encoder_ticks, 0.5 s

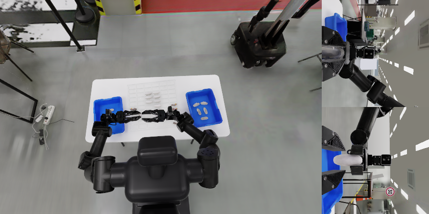R joints -32 -24 62 -64 -45 -33 56, 382 92 209, -1 99 11, 100 1 0, 37. L joints -10 34 -20 -76 42 -17 -83, 381 118 242, 3 -99 12, -100 -3 1, 22. Camera 6 -22 1328, 37 -2 -93, -5 -100 0
1685,1781,2758,1325,1538,1670,2682,37,1929,2438,1822,1181,2527,1850,1099,22

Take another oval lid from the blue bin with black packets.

1685,1800,2754,1347,1535,1659,2691,37,1918,2426,1815,1189,2523,1841,1095,11
